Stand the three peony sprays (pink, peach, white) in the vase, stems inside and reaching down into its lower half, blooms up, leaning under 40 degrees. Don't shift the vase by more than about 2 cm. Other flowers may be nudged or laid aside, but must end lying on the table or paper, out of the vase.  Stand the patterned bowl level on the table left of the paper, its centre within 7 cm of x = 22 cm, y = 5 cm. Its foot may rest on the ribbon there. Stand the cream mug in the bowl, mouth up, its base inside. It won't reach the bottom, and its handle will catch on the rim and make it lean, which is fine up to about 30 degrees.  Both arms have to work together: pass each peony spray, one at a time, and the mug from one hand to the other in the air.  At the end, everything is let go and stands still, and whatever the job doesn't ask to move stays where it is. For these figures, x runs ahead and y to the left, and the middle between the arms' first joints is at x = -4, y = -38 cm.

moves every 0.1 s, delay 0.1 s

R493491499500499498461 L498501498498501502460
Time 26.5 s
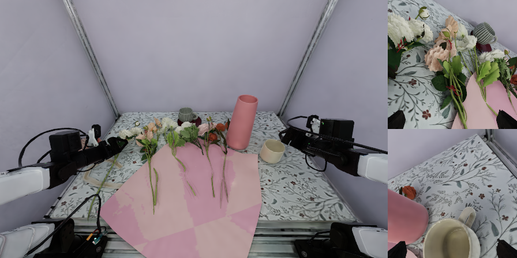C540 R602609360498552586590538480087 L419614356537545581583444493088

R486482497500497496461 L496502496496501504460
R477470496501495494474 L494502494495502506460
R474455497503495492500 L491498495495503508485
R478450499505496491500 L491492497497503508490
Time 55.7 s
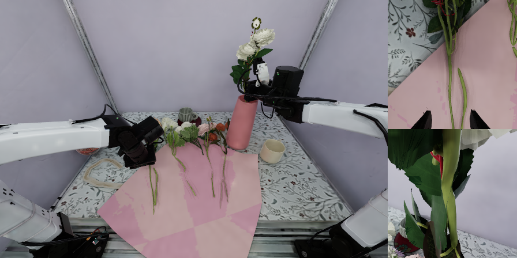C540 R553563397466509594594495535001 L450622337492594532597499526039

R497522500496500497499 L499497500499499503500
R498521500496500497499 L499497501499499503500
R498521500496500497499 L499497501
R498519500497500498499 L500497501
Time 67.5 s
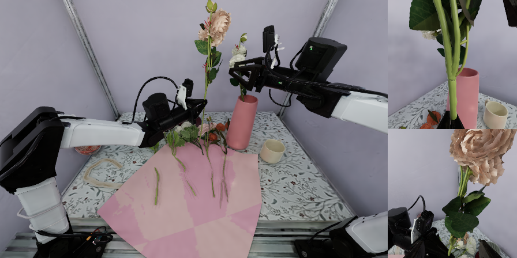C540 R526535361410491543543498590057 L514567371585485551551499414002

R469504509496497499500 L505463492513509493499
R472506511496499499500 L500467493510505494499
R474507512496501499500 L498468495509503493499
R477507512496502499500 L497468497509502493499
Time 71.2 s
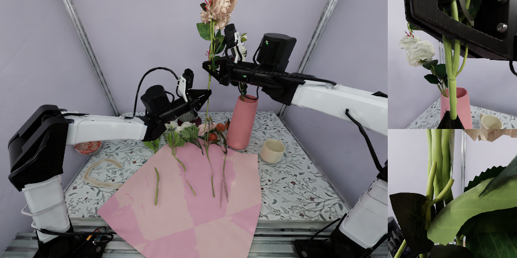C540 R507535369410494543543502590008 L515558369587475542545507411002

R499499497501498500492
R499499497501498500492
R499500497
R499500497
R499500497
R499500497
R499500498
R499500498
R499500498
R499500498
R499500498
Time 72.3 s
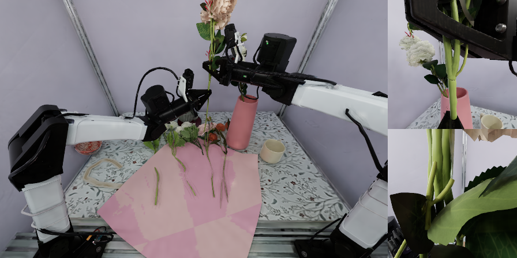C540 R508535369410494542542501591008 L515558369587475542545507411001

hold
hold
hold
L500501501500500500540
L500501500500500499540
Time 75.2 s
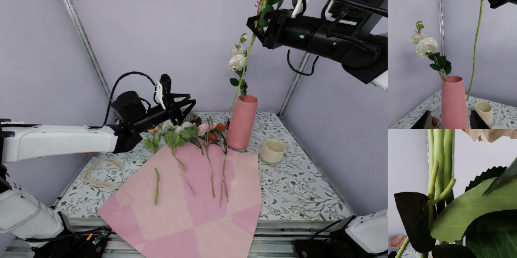C540 R539505363433485573574500568008 L497561356587482545546504412040

R544467508506517501493 L487524489492498509500
R541472511506517501493 L488523491493497508500
R536478515505516501493 L489524491493497508500
R530486519504515501493 L490526492492498508500
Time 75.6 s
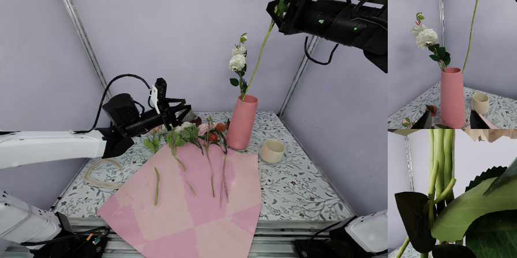C540 R550499366445481581583500556008 L494563353587487547548503412040

R526490522503513500493 L491526492492498508500
R518492516503510499493 L493521495494498507500
R516489512504508499493 L495520494494499506500
R515487508505507500493 L495519496495499506500
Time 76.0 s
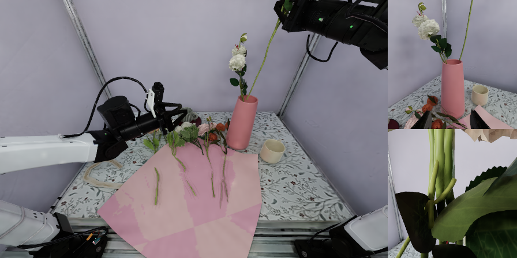C540 R555500373455483587589501546008 L491565351587492550550502413040

R514484506505506500493 L496520495495499506500
R514484506505506500493 L496519495495499505500
R512484505505505500493 L497517495495499505500
R511485504505505499493 L497517495496500504500
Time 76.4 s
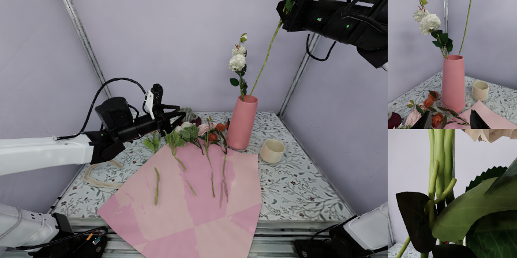C540 R559499376461482590591502540008 L490567351586496551551501414040

R509486503505504499493 L498516495496500504500
R509485503505504499493 L498516494496500504500
R509486503505504499493 L498516494496500504500
R509486502505503499493 L498515493496500504500
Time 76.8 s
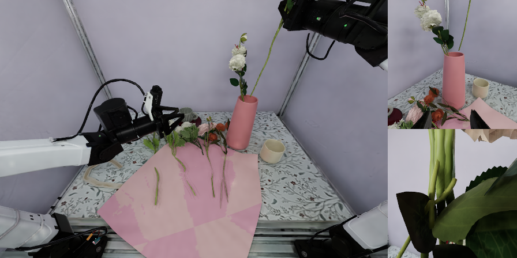C540 R561499378464482591593502537008 L489568350586498552552500414040

R507486500505502499493 L499515494497500504500
R505486499505501499493 L501514495497501504500
R503485497505501499493 L501513496497501503500
R503485497505500499493 L501513497497501503500
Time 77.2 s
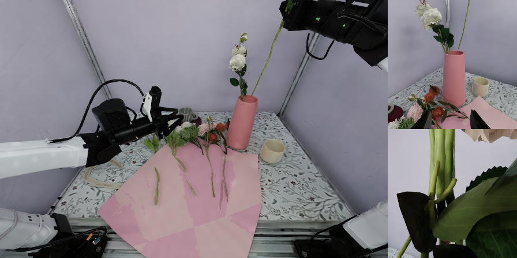C540 R562499379465482592593502535007 L488569349585499552552500415040

R503485497505500499493 L501512497497501503500
R502486496505500499493 L501511497498501502500
R501488497505500499493 L501508497
R500492497503499499493 L501504498
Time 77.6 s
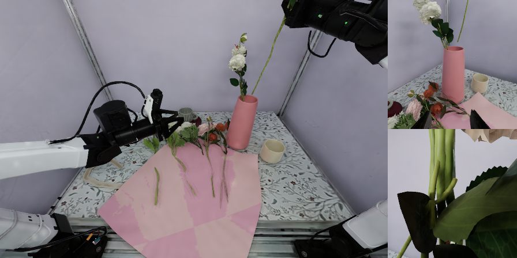C540 R563497379466480592594501535007 L488572349586502552552499414040

R500494498
R500496498 L501497500
L501497500
R498501500 L501497500
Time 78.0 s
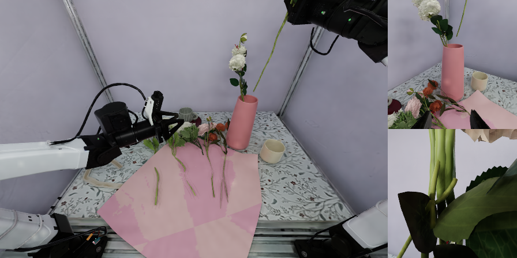C540 R563495378466478592594500534007 L488573348586503551552499414040

R498501500 L501497500
R498502500 L500497500
R499502501 L500497501
R499502501 L500497501
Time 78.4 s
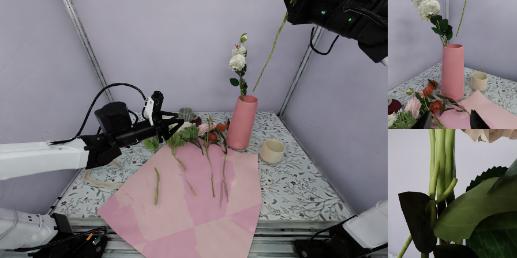C540 R563495378466478591594499535007 L488572348586502551551499414040

R499502501 L500497501
L500497501
R499502501 L500497501
R499502501 L500498501
R499502501 L500498501
R499502501
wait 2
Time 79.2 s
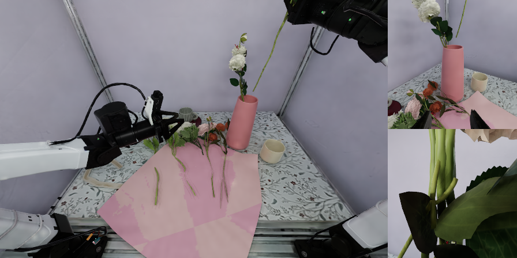C540 R563495378466478591594499535007 L488572348586502551551499414039

hold
R499512504 L503503500497497502495
R499521506498501499493 L505508498495495503495
R497535509497501499493 L509514496491491505500
R498537505498500499493 L511519496488488506500
R501523498 L509518499488488506500
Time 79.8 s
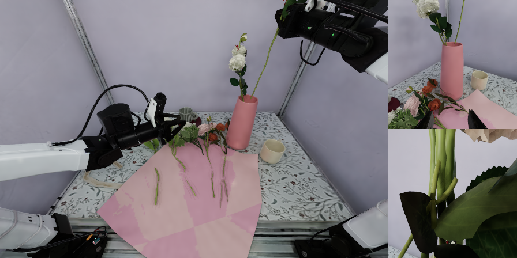C540 R561510384465486593594500535007 L491575346584506554554498416036

R503515494503500501493 L507520501486485507500
R502511493505500502493 L506524503485483508500
R502508492505500502493 L507526502485484508500
R502516496503500502493 L507530501484483508500
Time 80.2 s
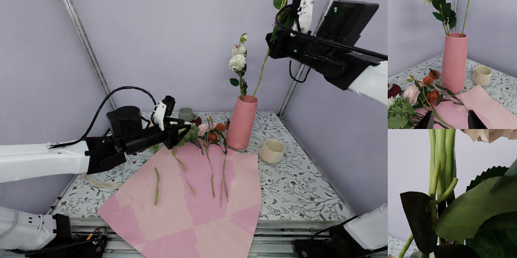C540 R560521386465489593594500535007 L496578344577516561563494422036

R501520499501500502493 L506533501483482509500
R502515498 L504528501485484508500
R501517499500500503493 L505529500484483509500
R502518500500500504493 L505531499483481509500
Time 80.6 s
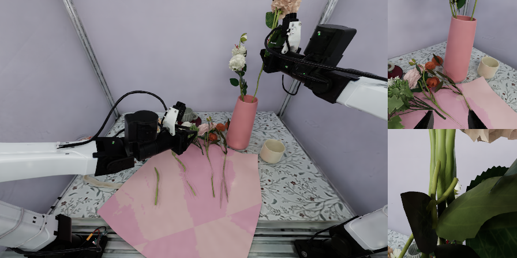C540 R560532388465493593594500535007 L499584343568528567572490431036

R502511498501500504493 L503527500486483508500
R502517501499500504493 L504531497485482509500
R501519503498500505493 L502534497483481510500
R501525505496499505493 L505535496482478511500
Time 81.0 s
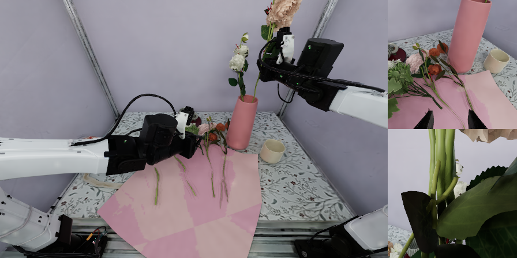C540 R560539389465495594594502535007 L503590342557541572581487443036

R501532508494499505493 L507538493480478512500
R501534510493499505493 L503541492480477514500
R502535511492499505493 L499542492480476515500
R501534510492499505493 L497542491480476515500
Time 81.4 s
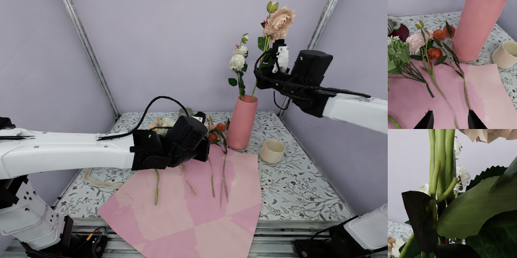C540 R560551392465502594593508535007 L512598340540559571591484462036

R501531509493499505493 L495542489481476515500
R500528508494499505493 L493541488481477516500
R500526508495499505493 L491538488483478516500
R500517505496499504493 L486529490487482514500
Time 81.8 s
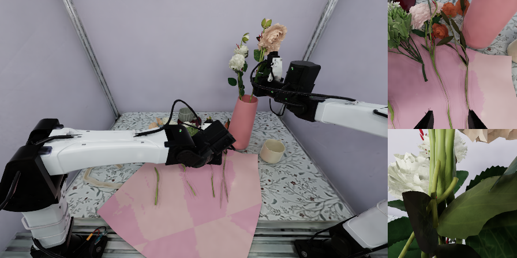C540 R560559395465506593593512534007 L517606338525571565597486478036

R501515504497499504493 L483526490489484514500
R501512503497499503493 L482523490490486513500
R502511503497499503493 L486518491492488512500
R501513504497500503493 L487519490492490512500
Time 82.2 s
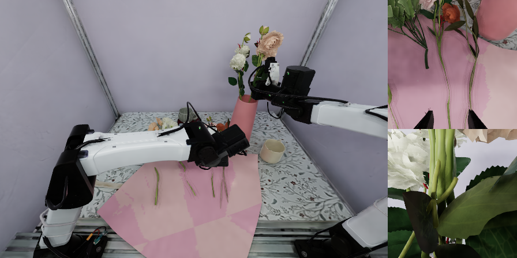C540 R559563396464508593593514534007 L518611337512579561599490492036

R501513503497500503493 L486520489492491512500
R501513503497500503493 L487518489492492511500
R501511502497500502493 L487516490493493510500
R501510502497499502493 L487515490493493510500
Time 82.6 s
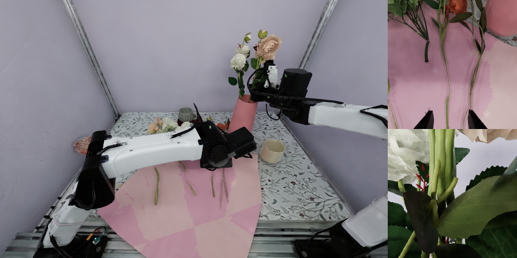C540 R559566397464510593593516534007 L519614336507582557600493498036

R502511502497499502493 L487515490493493510500
R502511502497499502493 L488514490494494510500
R501510501498500502493 L485513490495496510500
R501508501 L483511490496497510500
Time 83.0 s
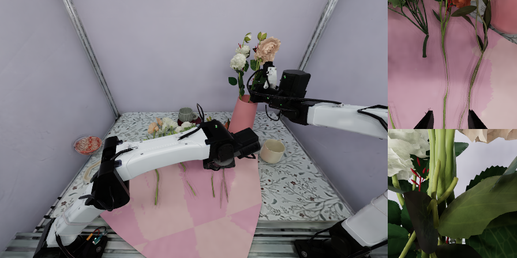C540 R560568397464511593593517534007 L520616335503584554600495502036

R501506500 L483508492497498509500
R501504500 L485507493498498508500
R501504500 L487506494498498507500
R501504500 L489506495498498506500
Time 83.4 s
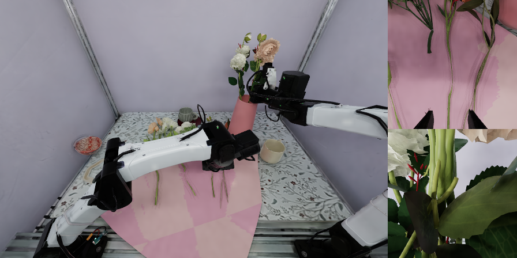C540 R560568397464511593592517534007 L518616334500585553600498503036

R501503500 L491505496499499505500
R501503500 L494503498499499503500
R501502500 L496501500
L498501500
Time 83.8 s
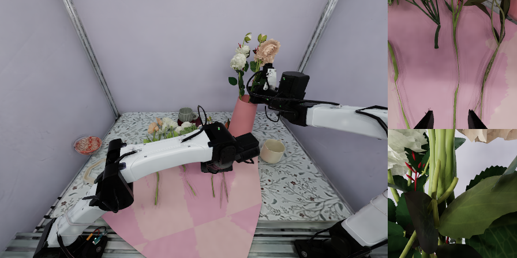C540 R560568397464511593592518534007 L516617333496586552600502505036

L499500501
hold
hold
hold
R499501500499499500538 L501506505
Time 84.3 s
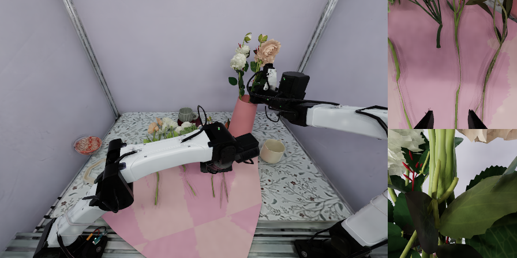C540 R560568397464511593592519534009 L516617333496586551600502505036

R499501500499499500538 L502512508
R500501500499500500532 L504517512500501500500
L506520513
L506523517499502500500
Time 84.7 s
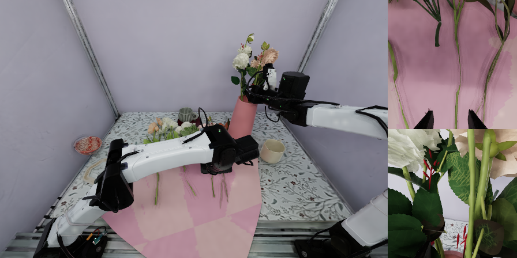C540 R560568397463511592592519534044 L517620334496586552600502504036

L505527520
R505499491 L505528520498502500500
R508497481 L505528519498502500500
R513494468501500499500 L506526516498503499500
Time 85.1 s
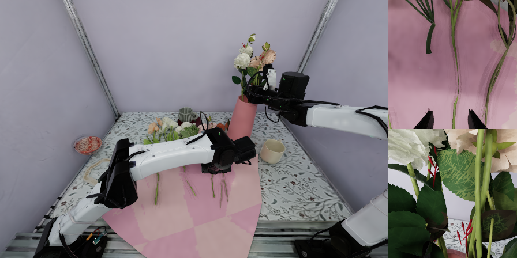C540 R560571395464513592592519534044 L518627339495586551600503504036

R516486458 L507524515498503499500
R516480456504498499500 L506523514498503499500
R514476458507496499500 L506523514
R510477461508493497500 L505522513
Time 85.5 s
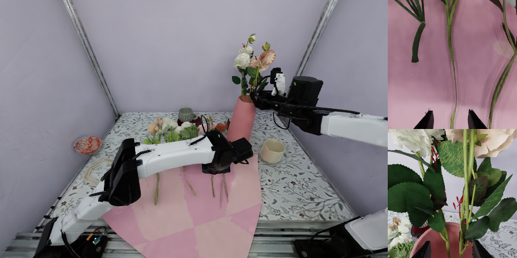C540 R565568385463512592592519534044 L519632341496587550600503502036

R508482463509491496500 L504521512
R504483466510489494500 L503521511
R501483468511488494500 L503520511
R498484476510490495500 L502516509
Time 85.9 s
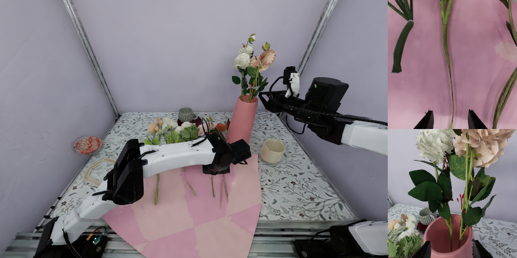C540 R568565376457508590590515542044 L519637343497587550600503502036

R497483478510490495500 L502515508
R497483480511491496500 L501514507
R499484482510492496500 L500513506
R499483483511493496500 L500514506
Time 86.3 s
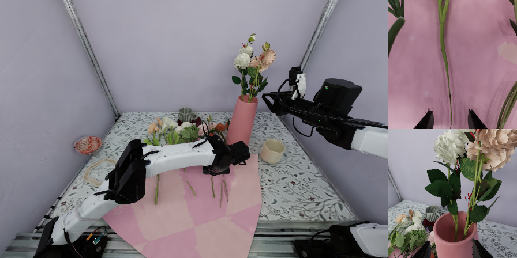C540 R568564371450505587586511549044 L520639344497587550600502502036

R498482484510493497500 L500513506
R498484484510494497500 L500512506
R499486486509495497500 L500511506
R499486486509495497500 L499512506
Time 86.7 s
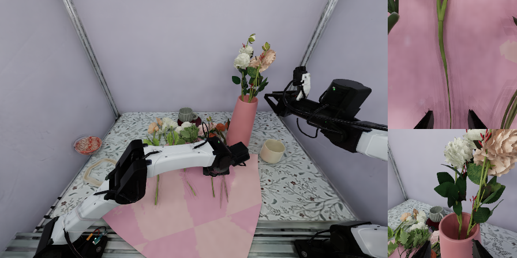C540 R568562368446502584584508554044 L520641344497587550600502502036

R500486487509495497500 L499513506
R500486488508496497500 L499513506
R499488490508497498500 L499511506
R498489491507498498500 L500508506
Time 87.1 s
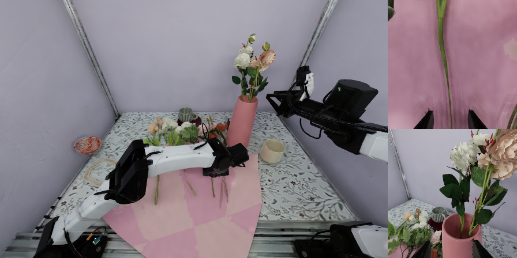C540 R569560366443500582582505557044 L520642345497587550600502502036

R499490493506499498500 L500507505
R499491494505499498500 L499507505
R499490494505499498500 L499506504
R499490494505499499500 L499505503
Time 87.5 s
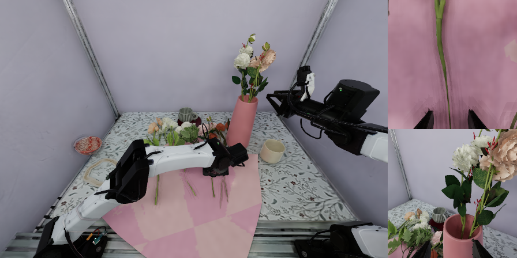C540 R568560366443500582582504557044 L520643346498587549600502501036

R500491495505499499500 L500502501
R500494497504500499500
R500498499
hold
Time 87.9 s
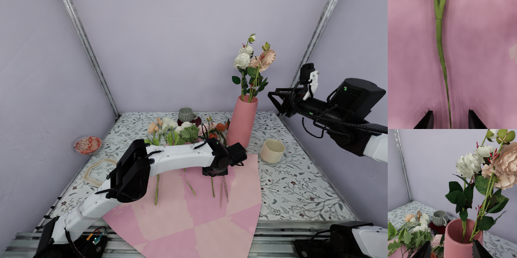C540 R568557364442496581581501558044 L520644346498587549600502501036

R500502501
R500502501
hold
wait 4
L500501499500500500465
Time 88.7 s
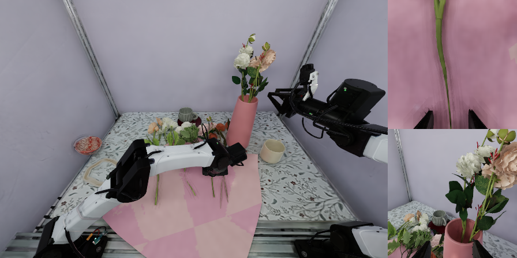C540 R568558364442497581581500558044 L520644346498587549600502501036

L500502499500500500465
L500502499500500500480
L500502499
L500502499
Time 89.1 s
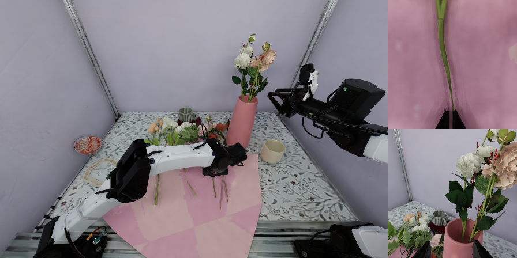C540 R568558364442497581581500558044 L520644346498587549600502501004

L500502499
L500502499
L500502499
L500502499
hold
R501500501499500500525 L498491499500499501497
R501500501499500500525 L496480499500497501497
R500500500499500500517 L496465499500497501497
L499451500501497500497
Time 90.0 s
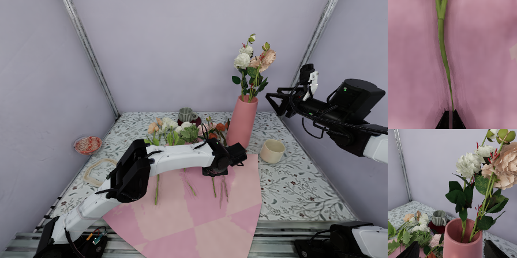C540 R568558364442497581581500558069 L519643346496587548600504502004

L501445501501497499497
L493446500502498500497
L482451499
L472455496501499504497
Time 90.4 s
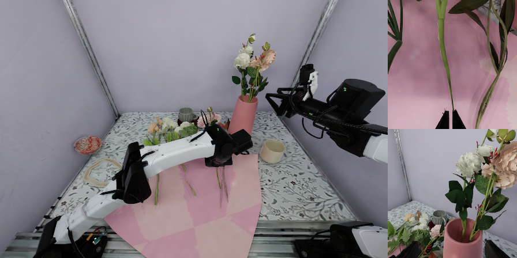C540 R568558364442497581581501558069 L521629347498587550600501503004

L478457498
R500498500 L474448501506500497497
R500497500 L468444504510500494497
R500497500 L461445507512500493497
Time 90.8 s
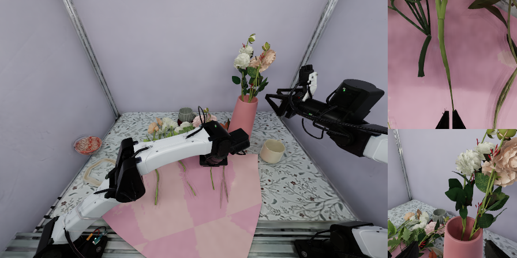C540 R568559364442498581581501558069 L511626343491588547600509502004

R500497500 L477447514513500490497
R500497500 L481450519516500488497
R500497500 L476459518516500490497
R500497500 L463466513516501494497
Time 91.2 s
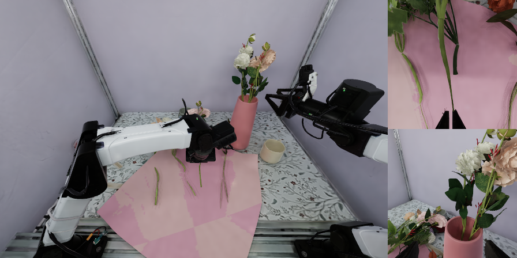C540 R568559364442498581581501558069 L501618343496585552600504501004

R500497500 L473463514514500493497
R500497500 L476456517516500491497
R500498500 L475456517517500490497
L463462513517501493497
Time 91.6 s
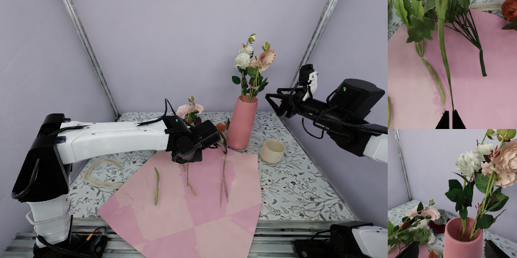C540 R568558364442498581581501558069 L491614343499582558600501500004

L471464513515500494497
L473459516516500492497
L474459516517501492497
L463463514518501493497
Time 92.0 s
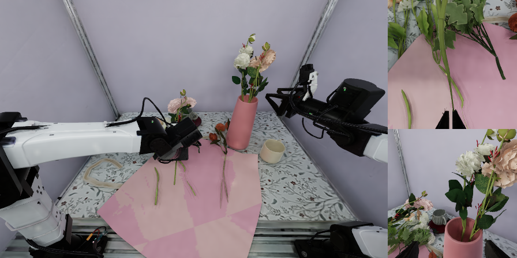C540 R568558364442498581581501558069 L480609343503577564600498498004

L471464513516500494497
L480457518521502490497
L488454521525505488497
L499458523527507487497
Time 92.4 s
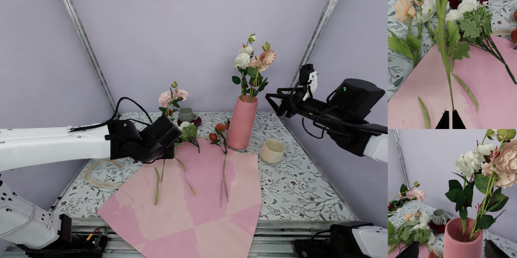C540 R568558364442498581581501558069 L469605344509568573600494493004

L512452526530508485497
L529447529531509482497
L535448529532510482497
L535447527531510481497
